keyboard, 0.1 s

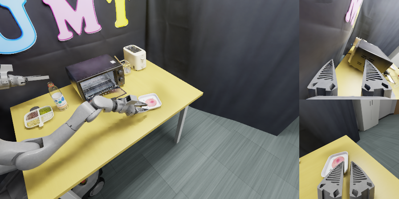R -22 687 658, 70 54 47, 33 34 -88, 26. L -730 571 837, 59 35 73, 81 -31 -50, 119. Camera 747, 0 68 73, 100 0 0

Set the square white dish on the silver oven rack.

R> d1 f1 w1
